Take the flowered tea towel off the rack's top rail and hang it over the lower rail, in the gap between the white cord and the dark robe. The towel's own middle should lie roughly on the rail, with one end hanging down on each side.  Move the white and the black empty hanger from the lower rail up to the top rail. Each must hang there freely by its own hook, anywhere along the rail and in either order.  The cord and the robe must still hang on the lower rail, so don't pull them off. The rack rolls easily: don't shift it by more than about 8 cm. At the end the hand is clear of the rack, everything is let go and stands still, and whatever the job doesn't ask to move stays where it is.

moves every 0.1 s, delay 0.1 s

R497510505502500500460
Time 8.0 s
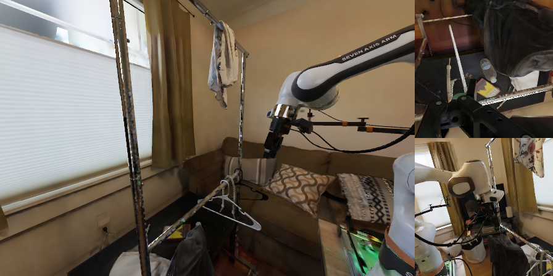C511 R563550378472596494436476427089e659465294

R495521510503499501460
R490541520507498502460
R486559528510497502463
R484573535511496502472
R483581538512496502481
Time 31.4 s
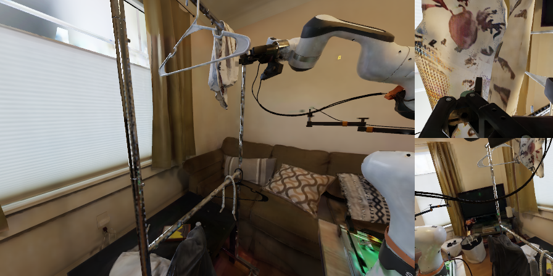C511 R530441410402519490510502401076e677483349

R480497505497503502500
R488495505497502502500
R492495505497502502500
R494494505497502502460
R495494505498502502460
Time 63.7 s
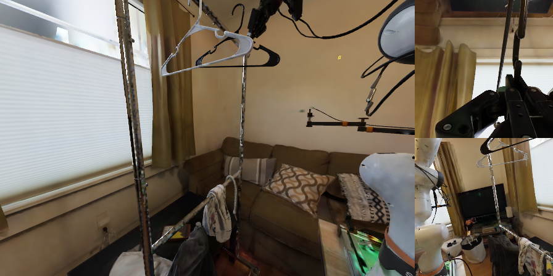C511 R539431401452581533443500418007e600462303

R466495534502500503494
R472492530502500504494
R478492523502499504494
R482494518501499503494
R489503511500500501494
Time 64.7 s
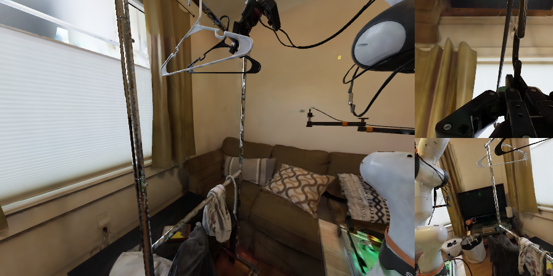C511 R527434411453582532443500418007e600462315

R508520497496500493494
R504515499497500496494
R501510501
R500509502
R499509503
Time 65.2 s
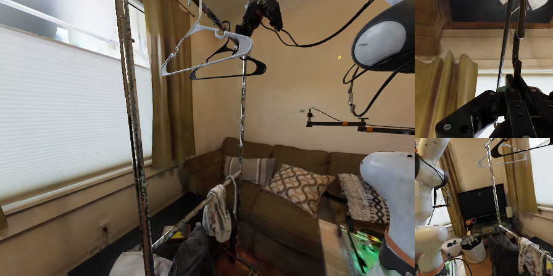C511 R530438409458586529442500418007e600462315

R499508503
R499508503
R499507503
R500505503
R500503502
hold
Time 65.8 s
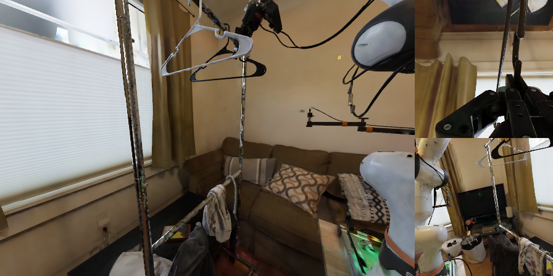C511 R530440409459587528442499418007e599462315

hold
hold
R499500501501500499534
R499500501501500499533
R499500501501500500532
R500499500500500500523
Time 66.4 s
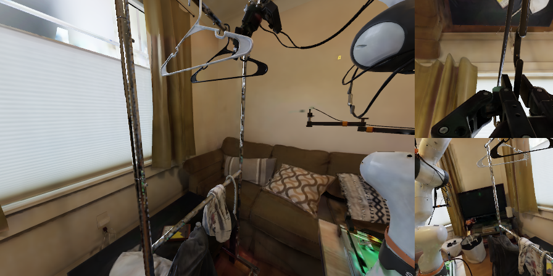C511 R530440410460587528442500418021e599462315

R500499501500500501514
R501498501500500501506
R501498501
hold
hold
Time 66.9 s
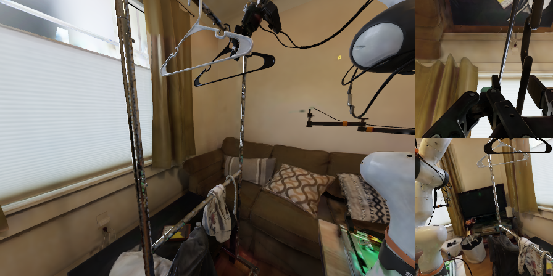C511 R530440410460587529442500418040e599462315

hold
hold
hold
hold
R503489496501499502500
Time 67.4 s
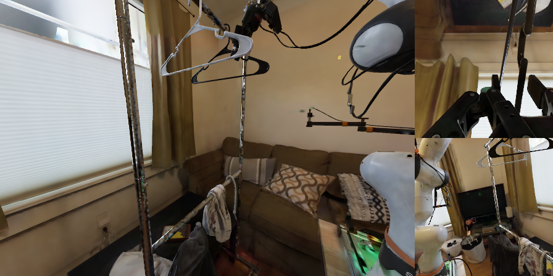C511 R530440410460587529442500418040e599462315

R507480493502499504500
R517471482503499505540
R526465472503499506540
R539473457501499504540
R550487446499498501538
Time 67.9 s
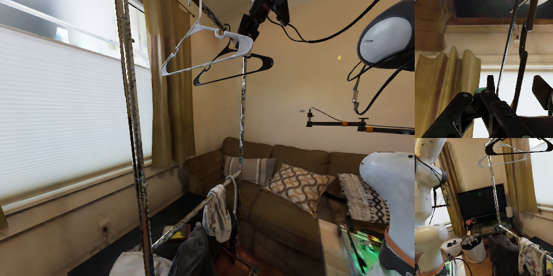C511 R537432407456584533442501419055e601462312

R554498441498499499529
R554503439498500498521
R547505444499500498512
R540506449
R529506459
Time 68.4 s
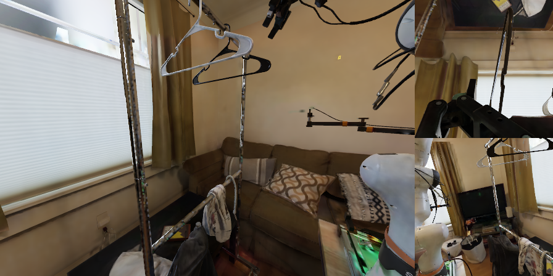C511 R558428389456584531443500418089e604462298

R521506467
R511505477
R505505484
R501503489
R499502490
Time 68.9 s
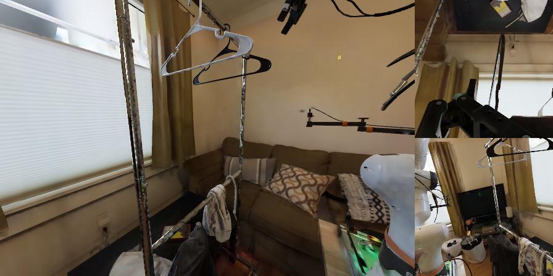C511 R565429382457585532442501418089e604464290

R499501490
R499500490
R500500491
R500500494
R500500497
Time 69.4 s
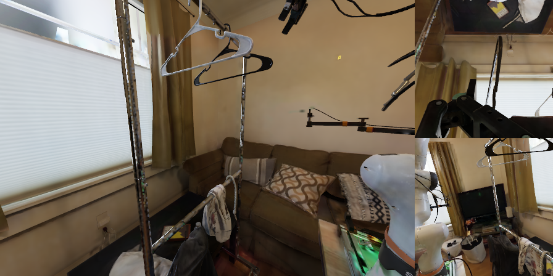C511 R565429380456585531443500418089e603464289

hold
hold
hold
hold
hold
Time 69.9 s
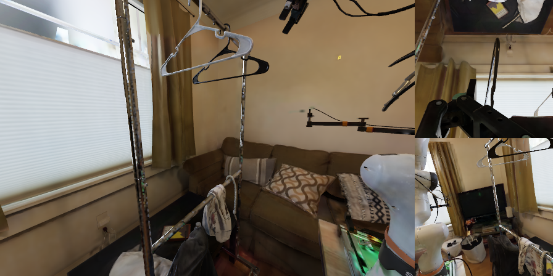C511 R565429379456585530443500418089e603464289

hold
hold
hold
hold
hold
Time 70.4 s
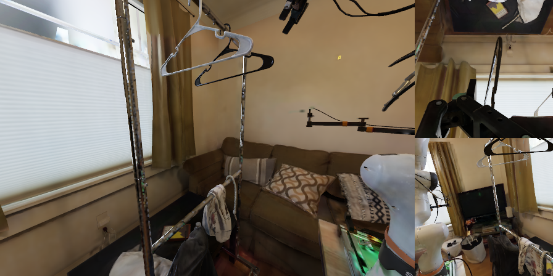C511 R565430379456585530443500418089e603464289

hold
hold
hold
hold
hold
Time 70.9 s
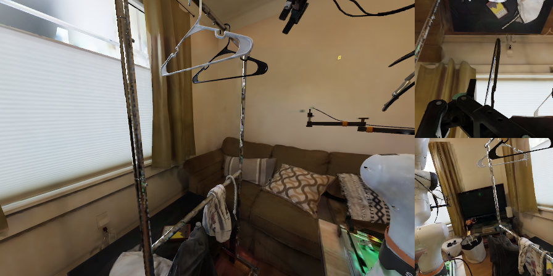C511 R565430379456585530443500418089e603464289

hold
hold
hold
hold
hold
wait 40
done
